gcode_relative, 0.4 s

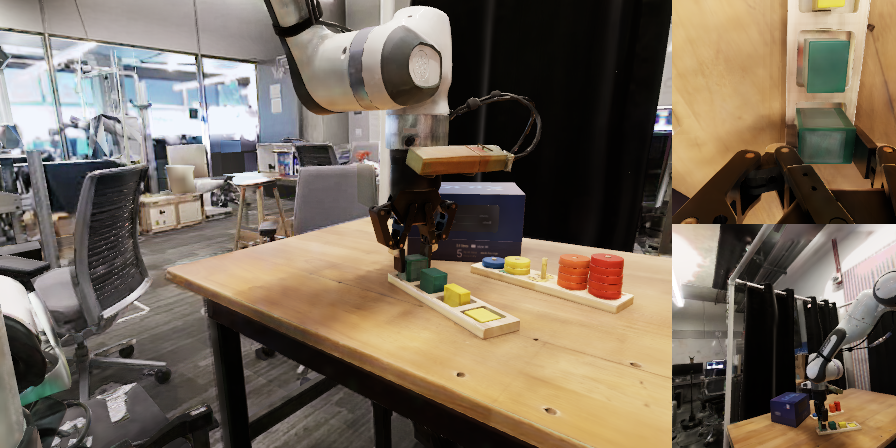R 533 83 34, -1 1 -100, -95 30 1, 38. Camera 59 -307 224, 63 75 -21, 76 -65 -3

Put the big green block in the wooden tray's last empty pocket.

G91 G1 X0.1 Y-0.2 Z0.4 A-0.1 B-0.4 C-0.4 S74.3
